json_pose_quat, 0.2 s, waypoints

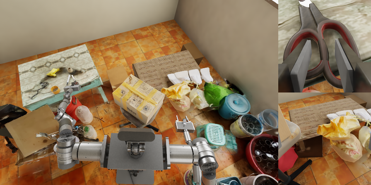R 361 -413 151, 92 0 -40, -1 -100 -4, 80. L 753 713 19, 76 13 -64, 16 -99 -1, 21. Camera -92 -6 1440, 48 0 -88, 3 -100 2
{"right": {"position": [0.361, -0.413, 0.151], "rotation": [0.012, -0.837, 0.016, -0.546], "gripper": 0.080}, "left": {"position": [0.753, 0.713, 0.019], "rotation": [0.037, -0.903, -0.071, -0.423], "gripper": 0.021}}

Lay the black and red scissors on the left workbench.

{"right": {"rotation": [0.012, -0.838, 0.017, -0.546]}, "left": {"position": [0.752, 0.712, 0.019], "rotation": [0.036, -0.903, -0.071, -0.423], "gripper": 0.022}}
